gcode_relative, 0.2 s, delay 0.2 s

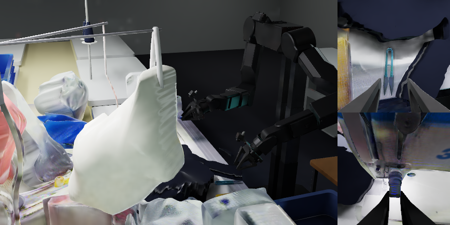R 467 -10 129, 92 5 -39, 6 -100 0, 16. L 371 432 74, 70 -13 -70, -18 -98 0, 41. Camera 1052 1840 859, -25 -91 -34, -96 27 0

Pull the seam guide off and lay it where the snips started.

T1 G91 G1 X-5.7 Y0.8 Z1.0 A0.0 B0.0 C0.2 S0.0
T2 G91 G1 X0.0 Y0.0 Z0.0 A0.0 B0.0 C0.0 S41.8
